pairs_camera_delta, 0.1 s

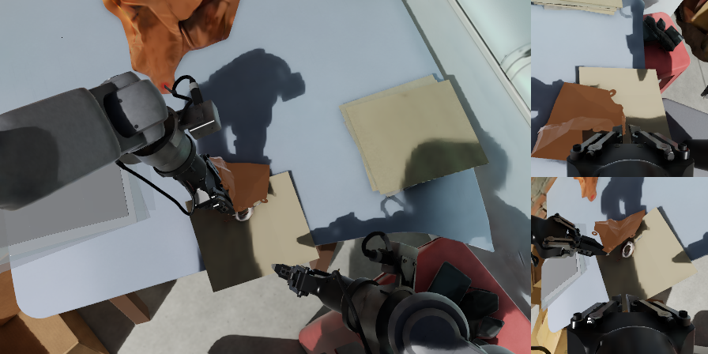R 19 140 1021, -61 -15 78, 74 26 62, 7. L -56 54 1090, 42 47 78, 22 78 -59, 8. Camera 1106, 0 -37 -93

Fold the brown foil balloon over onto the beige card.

R: position x=+0 y=+0 z=+0 rotation rx=+0.1 ry=+0.0 rz=+0.0 grip=+1 | L: position x=+0 y=-2 z=-1 rotation rx=+0.2 ry=+0.3 rz=-0.1 grip=-8
